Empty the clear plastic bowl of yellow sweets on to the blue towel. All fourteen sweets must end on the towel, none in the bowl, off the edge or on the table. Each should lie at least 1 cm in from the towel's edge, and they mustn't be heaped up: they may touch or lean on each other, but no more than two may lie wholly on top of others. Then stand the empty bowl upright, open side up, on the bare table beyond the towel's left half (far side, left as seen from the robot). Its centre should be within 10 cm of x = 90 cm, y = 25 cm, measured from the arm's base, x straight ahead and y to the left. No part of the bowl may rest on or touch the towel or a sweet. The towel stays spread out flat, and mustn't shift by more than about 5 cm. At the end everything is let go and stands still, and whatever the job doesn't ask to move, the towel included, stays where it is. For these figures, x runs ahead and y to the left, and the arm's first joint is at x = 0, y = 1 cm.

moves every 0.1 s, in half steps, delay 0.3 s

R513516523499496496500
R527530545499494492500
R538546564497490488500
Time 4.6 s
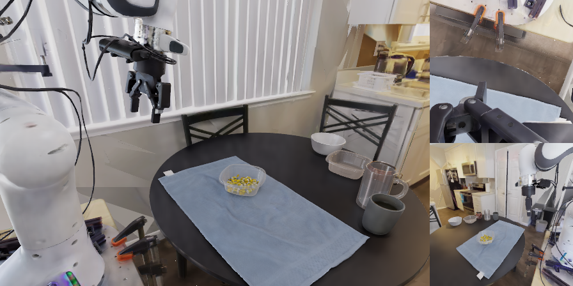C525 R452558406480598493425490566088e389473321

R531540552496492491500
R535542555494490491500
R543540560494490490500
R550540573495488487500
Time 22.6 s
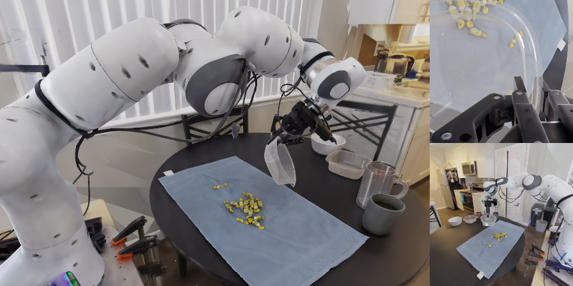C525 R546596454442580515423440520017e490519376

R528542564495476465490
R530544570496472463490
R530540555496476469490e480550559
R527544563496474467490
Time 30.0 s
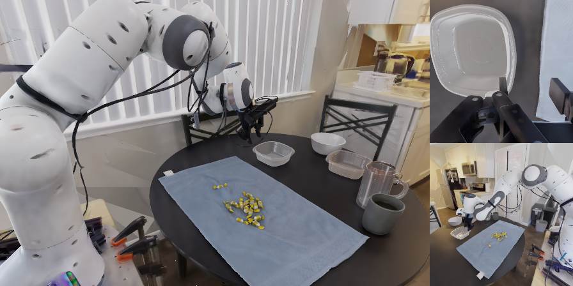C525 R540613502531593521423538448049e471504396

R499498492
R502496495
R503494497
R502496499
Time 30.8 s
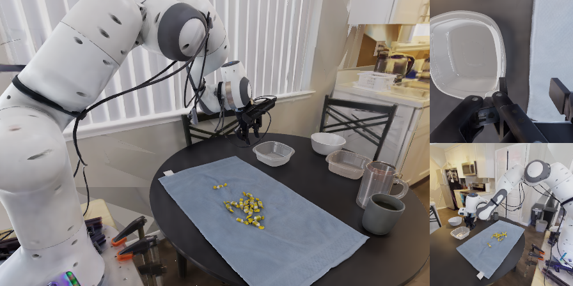C525 R539612499531593521423537448049e470501394

hold
hold
hold
hold
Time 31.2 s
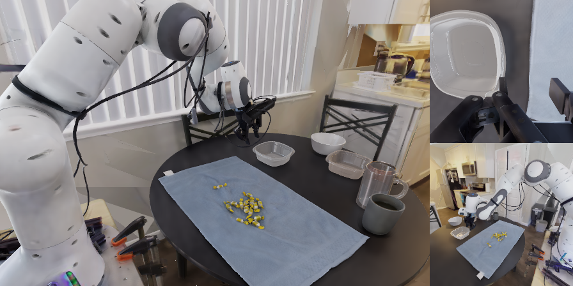C525 R539612499531593521423537448049e470501394

hold
hold
hold
hold
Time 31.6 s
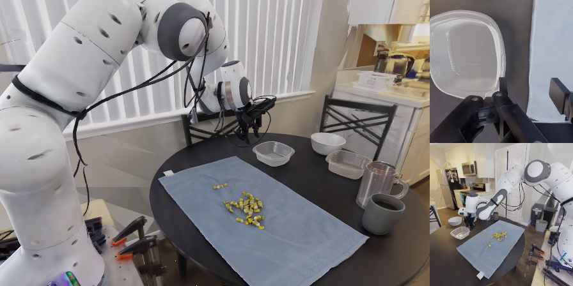C525 R539612499531593521423537448049e470501394

hold
hold
hold
hold
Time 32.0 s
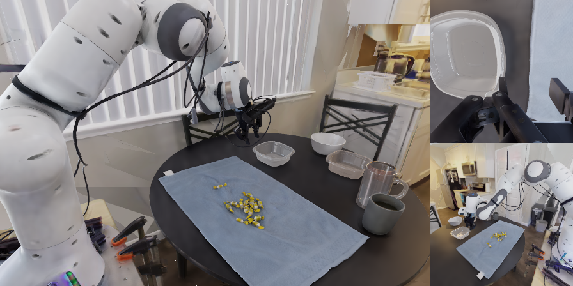C525 R539612499531593521423537448049e470501394

done
